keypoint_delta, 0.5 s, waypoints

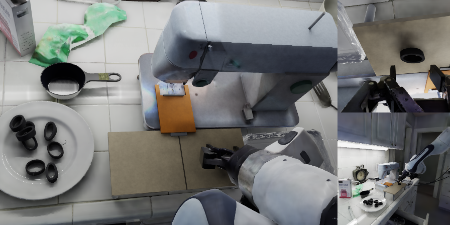R 261 598 230, -1 84 54, -100 0 -2, 54. Camera 709, 22 87 44, 97 -25 0

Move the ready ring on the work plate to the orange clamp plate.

R496515500501501494510501501
